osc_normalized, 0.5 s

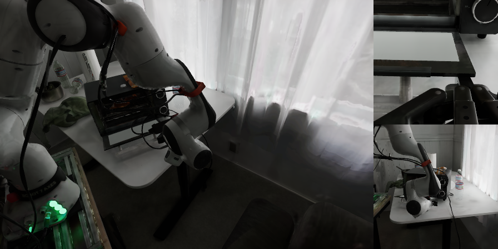R 459 63 61, 10 93 -35, 99 -11 0, 0. Camera 178 -563 647, 41 65 -63, 82 -57 -6

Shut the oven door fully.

[0.053, 0.306, 0.351, 0.000, 0.005, -0.006, 1.00]
